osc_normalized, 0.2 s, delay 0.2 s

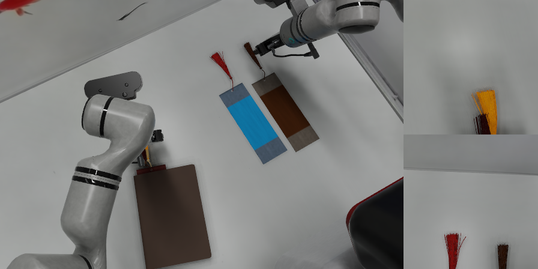R 463 -157 111, 41 3 -91, 8 -100 0, 21. L 405 190 63, 16 -5 -99, -27 -96 0, 20. Camera 169 172 806, 24 -13 -96, -48 -88 0

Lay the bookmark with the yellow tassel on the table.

[0.000, 0.000, 0.000, 0.000, 0.000, 0.000, 0.32, 0.044, 0.001, -0.033, -0.001, -0.007, 0.022, 0.35]
